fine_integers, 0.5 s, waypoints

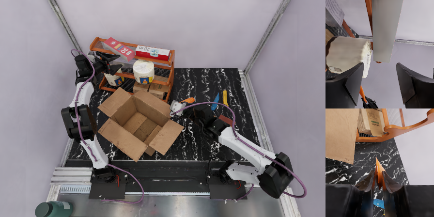R 314 -84 232, 76 54 -37, 60 -36 71, 10. L 544 270 309, 79 -60 -13, 12 -5 99, 60. Camera -159 2 975, 51 3 -86, 1 -100 -2
31407,-8400,23238,18199,16918,16807,1019,54372,26953,30928,15518,8000,6576,6017

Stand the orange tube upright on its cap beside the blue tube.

35632,-12340,20936,23265,11876,17579,0,54670,27339,31835,15331,7806,6898,6094
